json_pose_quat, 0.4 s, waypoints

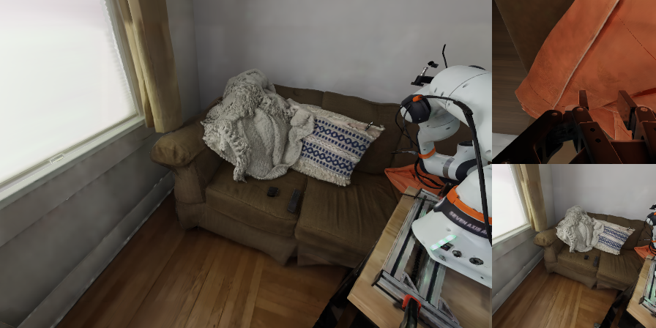R 580 -147 146, 19 -54 -82, 87 47 -11, 35. Camera -666 166 795, 57 56 -60, 74 -67 6
{"arm": {"position": [0.580, -0.147, 0.146], "rotation": [0.224, 0.474, 0.829, -0.196], "gripper": 0.035}}

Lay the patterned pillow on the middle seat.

{"arm": {"position": [0.577, -0.140, 0.161], "rotation": [0.231, 0.478, 0.823, -0.204]}}
